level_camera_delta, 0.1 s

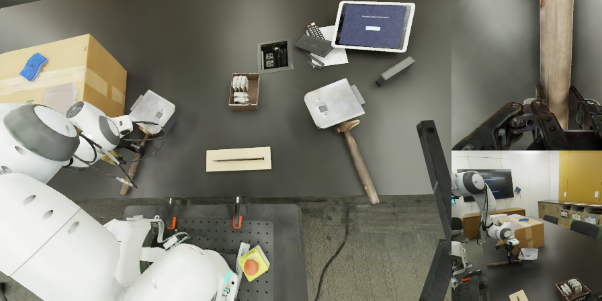R -563 926 296, 7 99 -10, -92 11 37, 30. Camera 954, -19 94 28, 98 20 0

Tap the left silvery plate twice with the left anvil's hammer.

R499506503500500501523
